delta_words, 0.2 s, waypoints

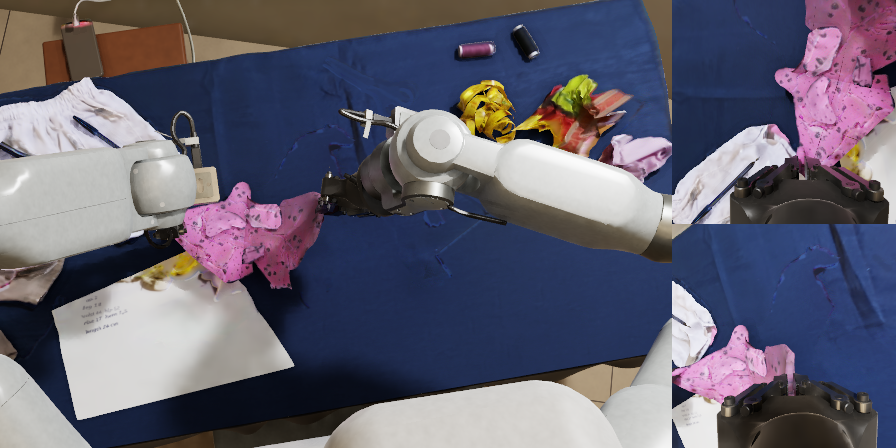R -21 1200 258, -43 90 -1, 89 43 -12, 9. L -230 1214 262, -6 99 13, 15 14 -98, 9. Camera 1315, 0 98 20, 100 0 0

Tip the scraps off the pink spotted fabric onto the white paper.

R left 27 down 2 near 4 ccw 6 close 9 L left 23 up 4 near 25 tipaway 1 ccw 5 close 9
